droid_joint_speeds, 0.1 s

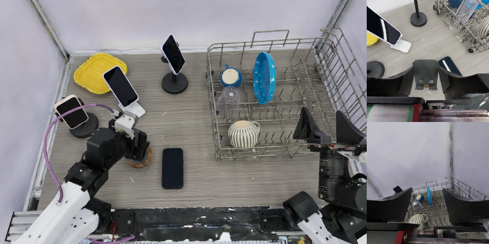R joints 27 1 28 4 29 -3, 177 -308 373, 89 -9 44, 1 -98 -21, 87. L joints -23 39 23 -10 4 2, 243 188 139, 79 -42 -45, -47 -88 0, 68. Camera -161 16 945, 50 2 -87, -1 -100 -3

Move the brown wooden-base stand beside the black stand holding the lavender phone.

[0.00, 0.00, 0.00, 0.00, 0.00, 0.00, 0.00, -0.06, 0.54, 0.22, 0.24, 0.02, 0.01, 0.68]
